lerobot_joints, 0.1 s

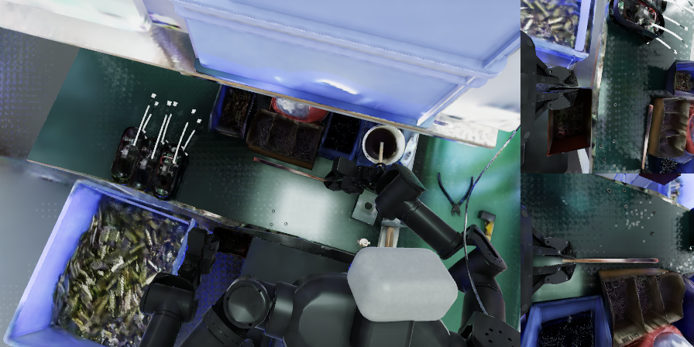R joints -44 -19 70 -90 -8 49 43, 400 75 12, 2 50 -87, 100 -3 0, 8. L joints 83 25 28 -134 43 19 -1, 112 392 38, 57 -4 -82, 4 -100 7, 3. Camera 77 228 1367, 21 5 -98, 27 -96 0
{"right_j1.pos": -44.3, "right_j2.pos": -19.4, "right_j3.pos": 70.0, "right_j4.pos": -89.9, "right_j5.pos": -7.7, "right_j6.pos": 49.0, "right_j7.pos": 42.9, "right_grip.pos": 8, "left_j1.pos": 82.7, "left_j2.pos": 24.6, "left_j3.pos": 28.1, "left_j4.pos": -133.8, "left_j5.pos": 42.5, "left_j6.pos": 19.2, "left_j7.pos": -0.9, "left_grip.pos": 3}

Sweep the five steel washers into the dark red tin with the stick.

{"right_j1.pos": -44.2, "right_j2.pos": -19.3, "right_j3.pos": 70.2, "right_j4.pos": -90.4, "right_j5.pos": -7.6, "right_j6.pos": 49.3, "right_j7.pos": 42.8, "right_grip.pos": 6, "left_j1.pos": 80.6, "left_j2.pos": 25.2, "left_j3.pos": 26.4, "left_j4.pos": -131.6, "left_j5.pos": 41.7, "left_j6.pos": 18.9, "left_j7.pos": -0.8, "left_grip.pos": 0}
